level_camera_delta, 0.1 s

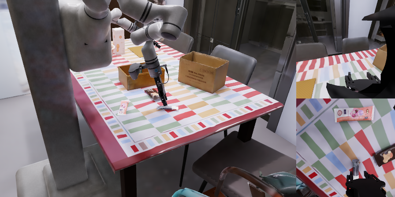R 84 573 991, 31 95 -1, 7 -1 100, 44. L 64 470 1533, 81 57 15, 20 -2 -98, 62. Camera 622, 0 49 87, 100 -1 0

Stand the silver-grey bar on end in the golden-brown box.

R491513499500501501499
